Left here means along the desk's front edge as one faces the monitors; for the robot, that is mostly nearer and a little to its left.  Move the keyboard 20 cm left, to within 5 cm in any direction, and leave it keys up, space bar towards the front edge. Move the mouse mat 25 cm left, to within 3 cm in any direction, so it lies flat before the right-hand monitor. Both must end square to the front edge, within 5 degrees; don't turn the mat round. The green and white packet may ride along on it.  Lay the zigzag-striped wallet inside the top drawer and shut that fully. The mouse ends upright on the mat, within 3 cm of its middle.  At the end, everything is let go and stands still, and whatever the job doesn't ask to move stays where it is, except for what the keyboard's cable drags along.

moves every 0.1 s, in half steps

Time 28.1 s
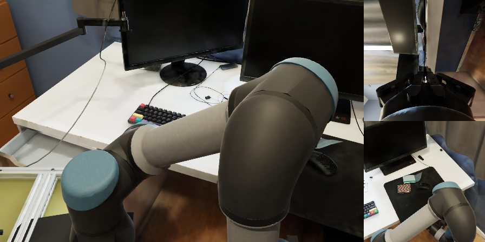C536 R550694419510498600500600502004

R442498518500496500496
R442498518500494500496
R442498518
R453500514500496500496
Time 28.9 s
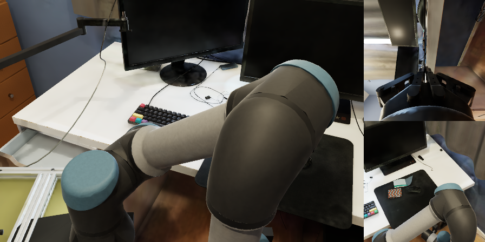C536 R535694424505498600500600501004

R493500502
hold
hold
hold
R499500502500500500514
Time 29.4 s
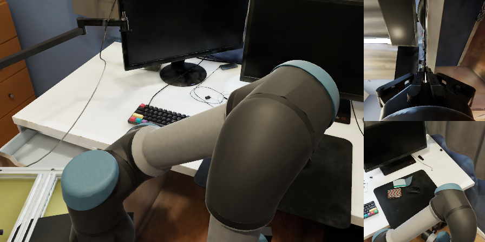C536 R534694424505498600500600502004

R500500500500500500513
R498500486500500500522
R498500473500500500513
R497502452500500500508
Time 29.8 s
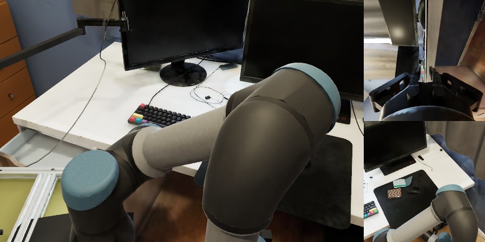C536 R534694421505498600500600502025

R498502440
R499480446489504501500
R500458462478510503500
R506436482465514506500
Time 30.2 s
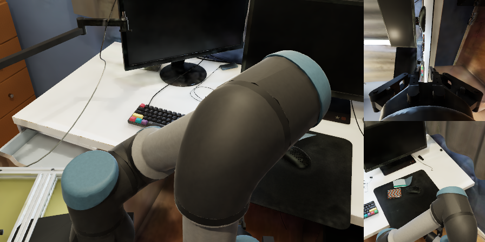C536 R533689413508507599499600493025

R511432493462516506500
R526442515459518511506
R537458531458520515506
R555476550457522520512
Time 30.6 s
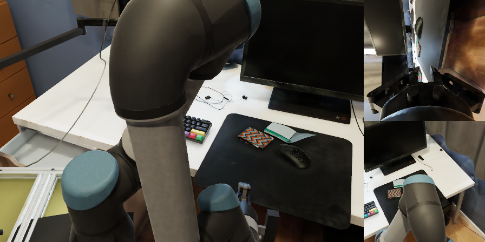C536 R538680416518534592489594467031

R560484560458522521507
R563490565462522523513
R541492542476514514507
R542492543475514516507
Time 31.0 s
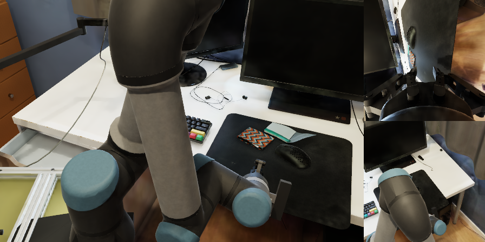C536 R548678426523556580473582450044

R550492549469516517508
R565490569459522524507
R564492568459522524513
R564490568459522524507
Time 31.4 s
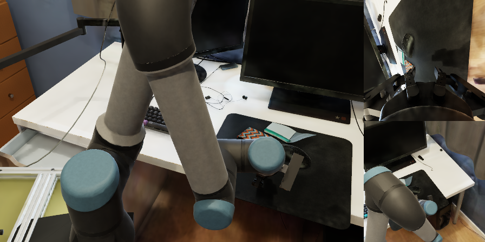C536 R559677437522577560455563437054

R565490566459522524513
R567488567460522522508
R565488566460522522514
R564488568460522522508
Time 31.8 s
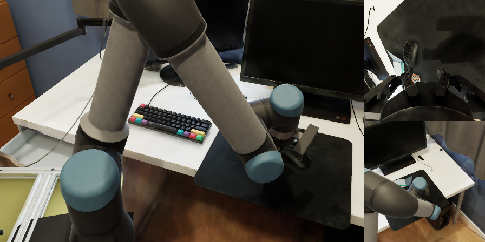C536 R571675449516592535438537431068

R562488566459522524514
R564490568460522525507
R557490560463520522511
R551492555467518520505
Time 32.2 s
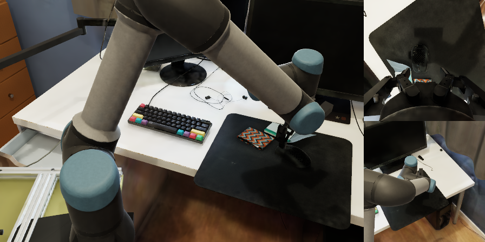C536 R582673460505599509425510435081

R534494537477512513506
R523498526485508509500
R509500512495502503500
R505500507
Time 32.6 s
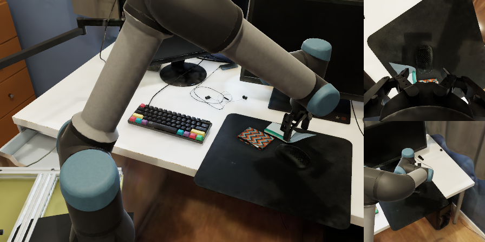C536 R586673465500600500422500438085

hold
hold
hold
R505520497
R510540490
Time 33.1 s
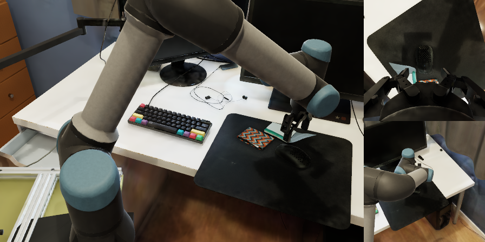C536 R586675464500600500422500438085

R515568484
R518582481
R511580486
R503566492
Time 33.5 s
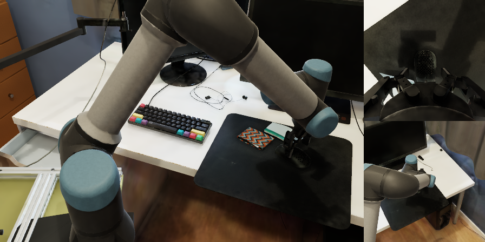C536 R589688462500600500422500438085

R498544499
R498532499
R498516499499500502486
R498508499499500502486
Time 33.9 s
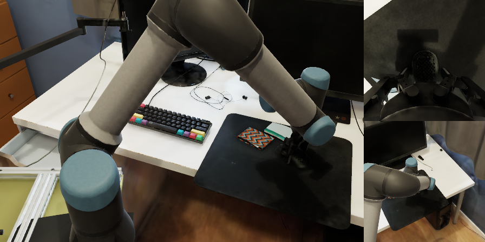C536 R589693462500600500422500438078

R500502500500500500465
R500502500500500500477
R500502500500500500479
R498496499500500500485
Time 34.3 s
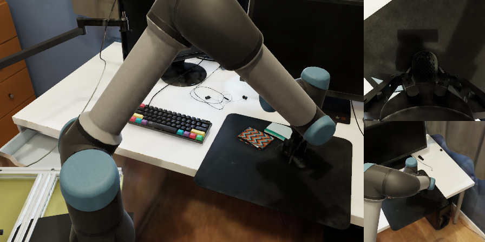C536 R589693462500600500422500438065

R498498499500500500485
R500500500500500500485
R500500500
hold
R498498499
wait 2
R498488499
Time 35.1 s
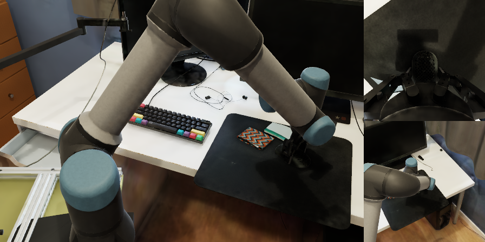C536 R589693462500600500422500438065

R500478497
R477478487
R456486478
R441492472
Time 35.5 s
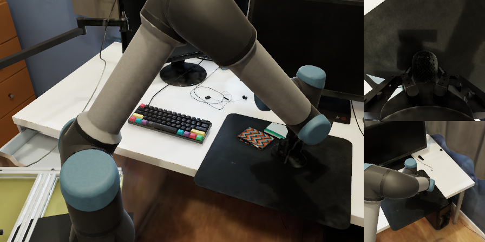C536 R583690459499600500422499438065

R441494472
R460502479
R479510488
R498510496
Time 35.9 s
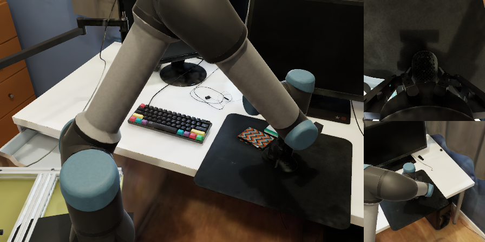C536 R576692456499600500422500438065

R498506499
R503502500500500500514
hold
R501500498500500500521
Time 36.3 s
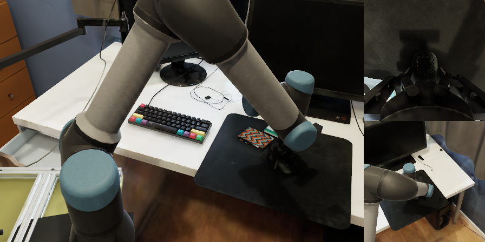C536 R576692456499600500422500438074

R500500500500500500515
R500500500500500500507
hold
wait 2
R500482500
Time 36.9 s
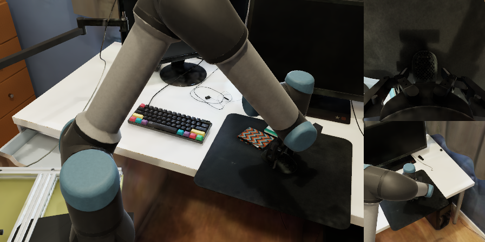C536 R576692456499600500422500438085

R500466500
R497442510
R492430519500498500500
R470444561500492500500
